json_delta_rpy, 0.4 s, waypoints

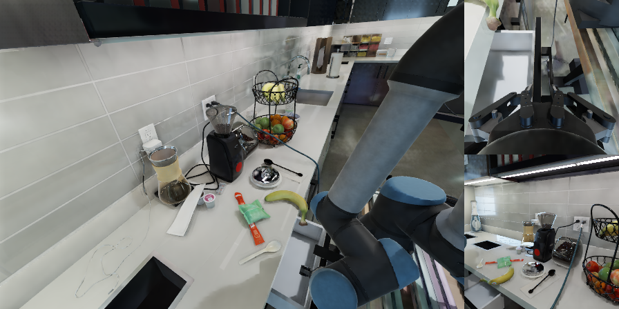R 145 180 -46, -6 -52 -85, -100 6 3, 41. Camera 228 529 607, 43 -72 -55, -88 -47 -7

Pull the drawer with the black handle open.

{"arm": {"position": {"x": -60.7, "y": 3.3, "z": 4.9}, "rotation": {"roll": 0.4, "pitch": 9.6, "yaw": 0.0}, "grip": 0.34}}
